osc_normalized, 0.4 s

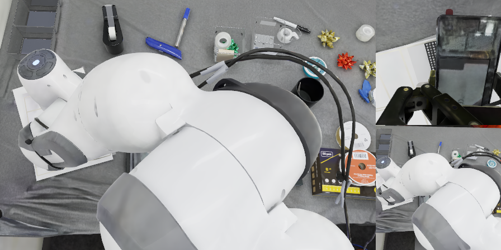R 437 408 65, -2 -1 -100, -100 -2 2, 76. Camera 154 182 899, 35 -7 -93, -1 -100 7

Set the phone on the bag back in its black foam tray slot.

[-0.025, -0.369, 0.003, 0.001, -0.004, -0.246, 0.18]
